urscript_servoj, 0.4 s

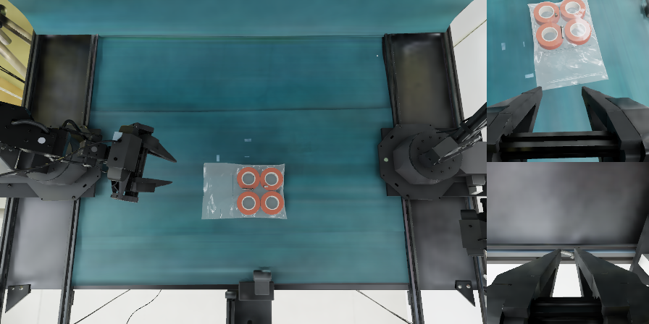R joints 116 -16 57 7 48 111, -178 -575 47, 1 -9 -100, 100 1 1, 13. L joints -8 -32 57 0 15 0, -50 152 165, -12 -75 -66, -99 16 0, 41. Camera -155 -6 781, 20 0 -98, 0 -100 0
servoj([2.0208, -0.2815, 0.9916, 0.1151, 0.8351, 1.9289]) # right
rq_move(207) # right
servoj([-0.1448, -0.5661, 0.9948, -0.0026, 0.2644, -0.0012]) # left
rq_move(102) # left

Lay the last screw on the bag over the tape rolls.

servoj([2.0152, -0.2852, 0.9860, 0.1140, 0.8351, 1.9336]) # right
rq_move(255) # right
servoj([-0.1344, -0.5447, 0.9956, -0.0221, 0.2577, 0.0173]) # left
